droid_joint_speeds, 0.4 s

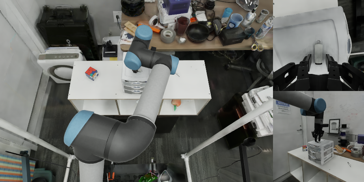R joints -199 -61 75 -103 -82 82, 695 -66 200, 2 13 -99, -98 19 0, 32. Camera 89 -74 1116, 45 1 -89, 0 -100 -1

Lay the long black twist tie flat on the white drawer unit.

[0.00, -0.02, -0.08, 0.09, 0.00, 0.00, 0.62]
